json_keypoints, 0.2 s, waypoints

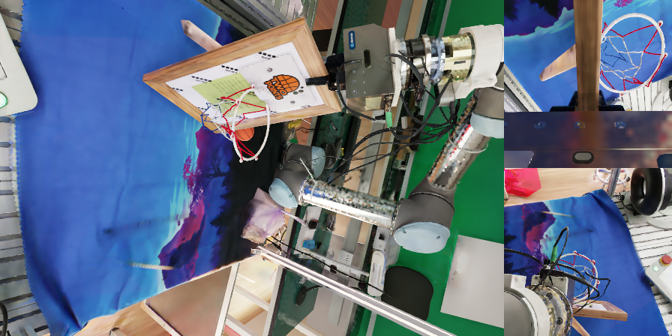R 508 -175 326, 29 23 -93, 28 91 31, 17. Camera 990 -37 579, -81 10 -58, -59 -18 79
{"arm": {"points": [472.6, -203.0, 437.2, 502.7, -192.1, 320.0, 513.0, -158.8, 331.5]}}

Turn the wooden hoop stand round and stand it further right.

{"arm": {"points": [501.7, -245.8, 435.9, 527.5, -220.9, 320.9, 528.5, -201.9, 327.0]}}
